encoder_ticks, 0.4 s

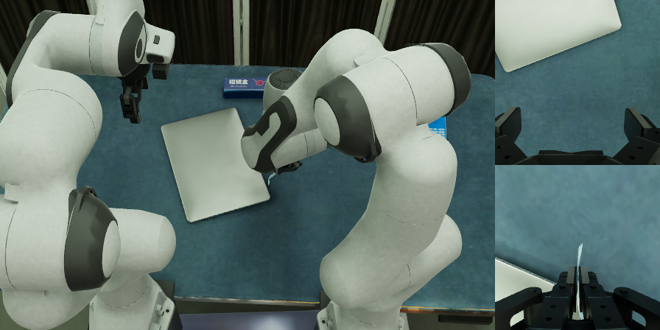R joints 28 5 0 -156 1 162 26, 351 -56 67, 0 0 -100, -68 -73 0, 3. L joints 0 -41 -1 -153 0 112 44, 329 243 320, -1 1 -100, -100 0 1, 85. Camera -425 -32 1286, 54 4 -84, 7 -100 0
2372,2110,2051,275,2061,3886,2340,3,2043,1585,2037,304,2046,3325,2551,85

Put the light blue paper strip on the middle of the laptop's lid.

2377,2081,2049,258,2052,3874,2357,0,2043,1585,2037,304,2046,3325,2551,85
